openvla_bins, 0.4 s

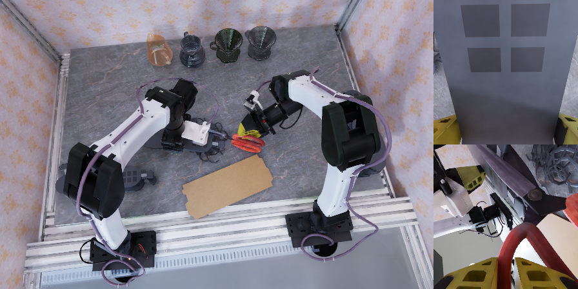R 79 -33 803, -83 51 22, 46 39 80, 10. L -121 -21 850, 1 33 95, -16 93 -32, 66. Camera 878, -2 -33 -94

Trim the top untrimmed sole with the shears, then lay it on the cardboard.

130 129 131 132 121 130 0 128 128 128 128 128 128 69
